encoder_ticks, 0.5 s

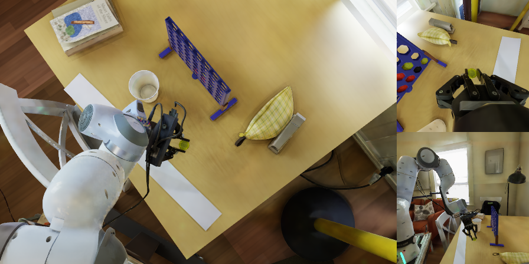R joints 17 20 1 -138 -69 134 -16, 465 22 60, 21 -63 -75, -98 -15 -15, 31. Camera 400 -70 1266, 10 6 -99, 49 -87 0
2239,2280,2057,477,1265,3573,1862,31

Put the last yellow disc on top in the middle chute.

2210,2163,2055,465,1404,3624,1969,17
